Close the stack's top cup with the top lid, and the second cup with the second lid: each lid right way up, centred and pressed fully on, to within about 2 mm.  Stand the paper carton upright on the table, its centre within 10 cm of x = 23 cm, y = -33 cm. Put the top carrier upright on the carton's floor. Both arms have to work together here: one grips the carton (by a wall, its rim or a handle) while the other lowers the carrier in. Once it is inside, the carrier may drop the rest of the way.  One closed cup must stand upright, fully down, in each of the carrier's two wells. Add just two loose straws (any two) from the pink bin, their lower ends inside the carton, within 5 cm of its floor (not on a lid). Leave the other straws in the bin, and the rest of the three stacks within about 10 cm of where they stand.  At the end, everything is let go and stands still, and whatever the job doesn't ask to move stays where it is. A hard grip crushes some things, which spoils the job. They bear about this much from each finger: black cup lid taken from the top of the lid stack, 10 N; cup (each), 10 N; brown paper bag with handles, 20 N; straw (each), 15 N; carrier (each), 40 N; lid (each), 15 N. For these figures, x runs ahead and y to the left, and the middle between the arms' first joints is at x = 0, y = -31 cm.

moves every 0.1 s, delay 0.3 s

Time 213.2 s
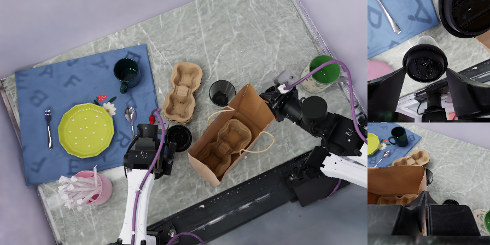C577 R550751325433539563568501573003 L471802283505597523598500480082

L500499499500500500495
L500499500500500500495
hold
hold
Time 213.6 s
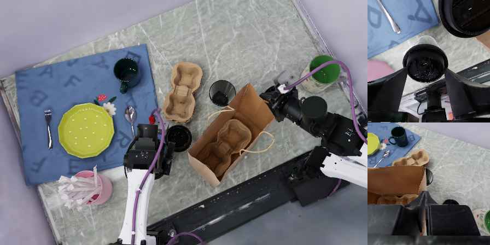C577 R550751325433539563568501573003 L471802283505597523598500480074

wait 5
L500475500
L500452501501501500500
L502430504505504498500
L503422504509507497500
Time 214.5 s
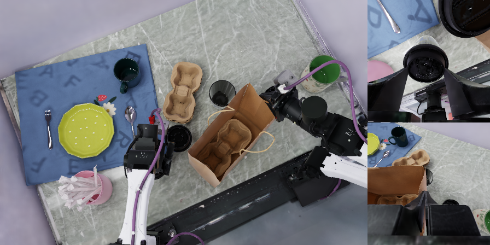C577 R550751325433539563568501573003 L471802283505597523598500480073

L505425499510511495500
L507428498511514493500
L510429501513516492500
L511429504514518491500
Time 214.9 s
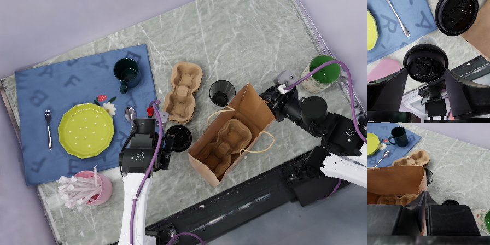C577 R550751325433539563568501573003 L471781287506594533597502477073

L513430505515519491500
L514431507515520490500
L520438501514520490500
L525442495513520489500
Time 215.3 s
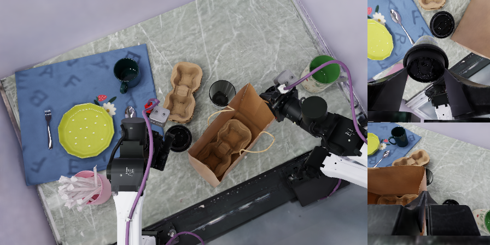C577 R550751325433539563568501573003 L472757290516586549594502465073

L533451481511519488500
L537457473511518487500
L540468469507515488500
L541473468507514490500
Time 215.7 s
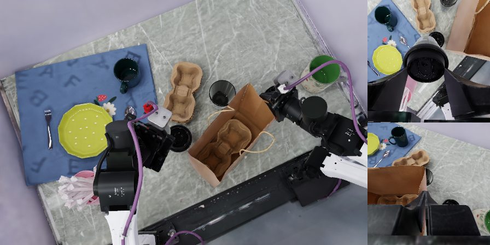C577 R550751325433539563568501573003 L475737291529575560588504453073

L539475472506512491500
L542482477503508493500
L542488483500504494500
L542494489498502496500
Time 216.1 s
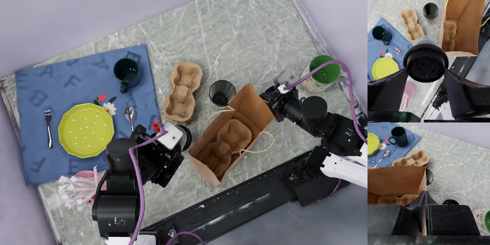C577 R550751325433539563568501573003 L485724282544564563580504440073

L527496498498497497500
L520495504499494498500
L518495507500494499500
L521496506500495499500
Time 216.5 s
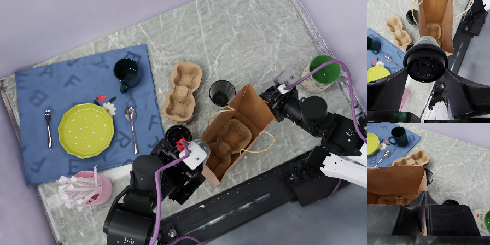C577 R550751325433539563568501573003 L498722274553563557573502432073

L520499507499496499500
L517499507499495499500
L515497508500495498500
L515497507500496498500
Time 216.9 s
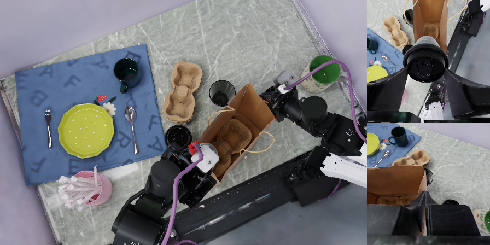C577 R550751325433539563568501573003 L503721272551564557574502432073

L514498506499497498500
L515498506500497498500
L514498506499498498500
L511499505
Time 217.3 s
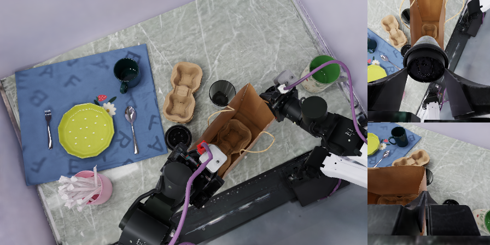C577 R550751325433539563568501573003 L506721272549565558575502434073

L508499506499498498500
L507500506
L507500505
L507500505
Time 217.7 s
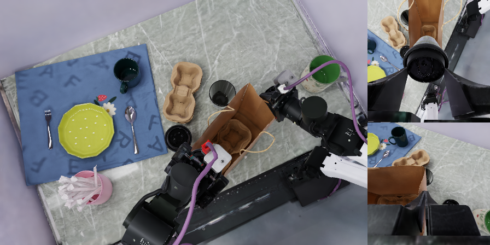C577 R550751325433539563568501573003 L508721272549565558575502434073

L507500504
L505499503
L503497503
L502496503
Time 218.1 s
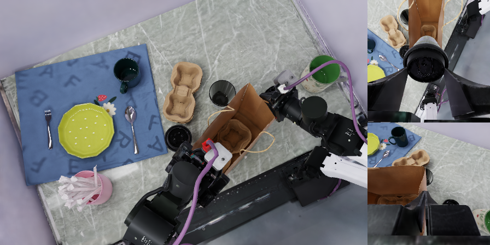C577 R550751325433539563568501573003 L508722273549566557576501435073

L502497503
L501498502
hold
hold
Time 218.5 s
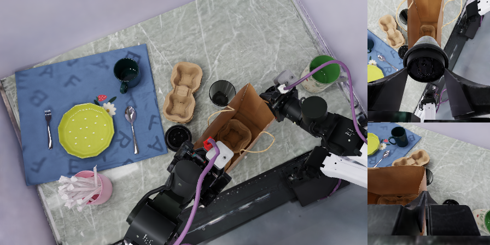C577 R550751325433539563568501573003 L509722273549566557576500435073

hold
hold
hold
hold
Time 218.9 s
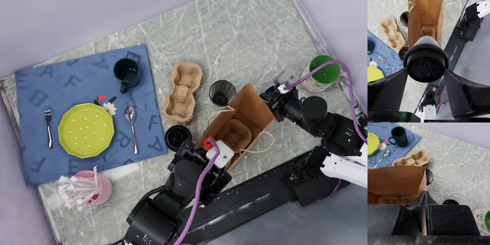C577 R550751325433539563568501573003 L510721274549565558576500435073

L499499499
L499499499
hold
hold
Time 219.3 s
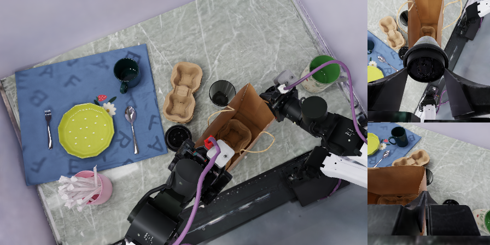C577 R550751325433539563568501573003 L510721274549565558576500435073

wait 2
L510502511
L519504523
L523504528501500500500
L529506536
L531505537
L528501533503500498500
L528505533501500499500
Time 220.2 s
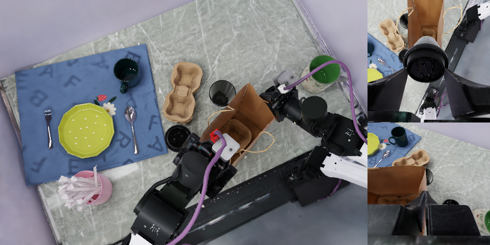C577 R550751325433539563568501573003 L513723278549566557576500435073

L527512532498500501500
L523511526
L516527518493500506500
L507542507487500511500
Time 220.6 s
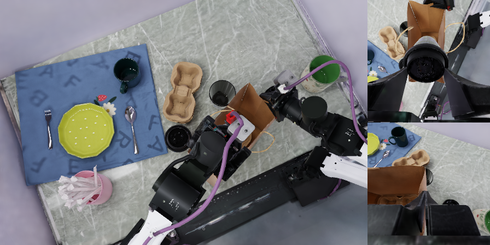C577 R550751325433539563568501573003 L521725288549565558575501434073

L502534502489500509500
L501542503486500512500
L499549502484500514500
L499543501486500512500
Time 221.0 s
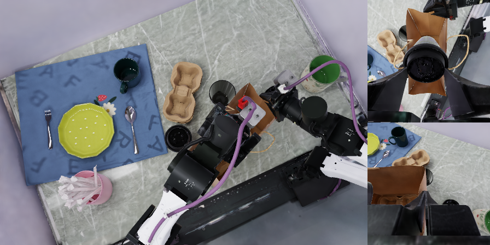C577 R550751325433539563568501573003 L526730295548568555575501434073

L496548497485500514500
L493548494484500515500
L492543493486500514500
L492543491486501514500
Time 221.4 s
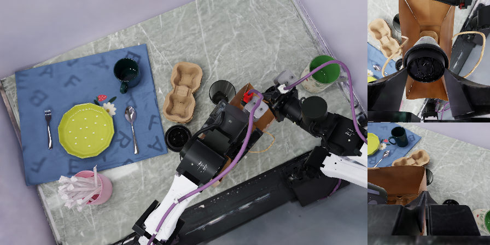C577 R550751325433539563568501573003 L527740297542577548575500434073

L491548487484501515500
L492545487485501514500
L492545486487501512500
L492544487489501511500
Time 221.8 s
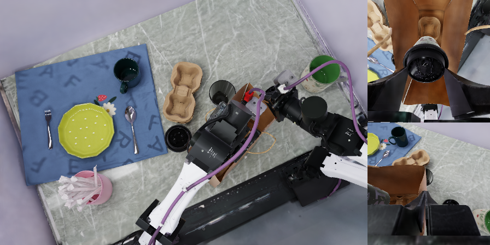C577 R550751325433539563568501573003 L525753295531588536576500435073

L492541487491501509500
L494535489495501506500
L497531490
L498527491501501501500
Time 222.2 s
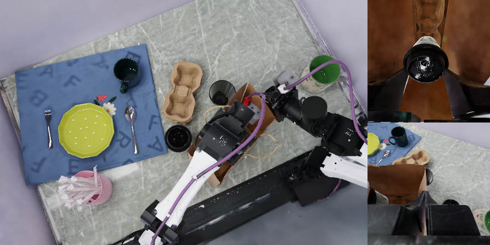C577 R550751325433539563568501573003 L523767292520595523576500435073

L501530494
L504531498
L503528498
L503525499
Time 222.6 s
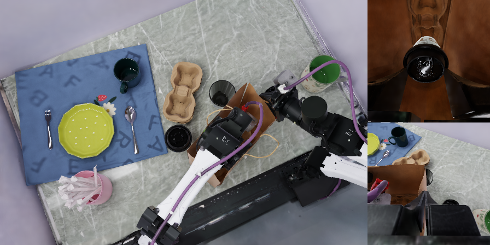C577 R550751325433539563568501573003 L521780288514598516575500434073

L503518500
L503515499
L502513497
L501508496
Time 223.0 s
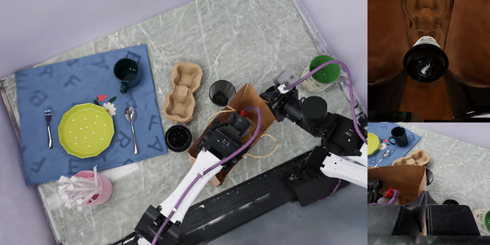C577 R550751325433539563568501573003 L522792288514598517575500434073

L500506496
L499504495
L498505494
L498506493
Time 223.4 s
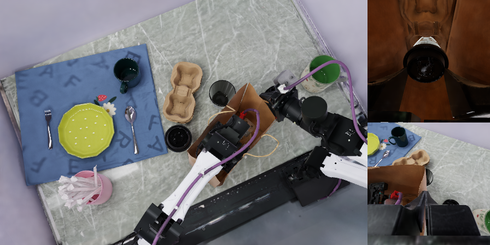C577 R550751325433539563568501573003 L522797289515597518575501433073

L498507494
L498506494
L498506494
L498505494
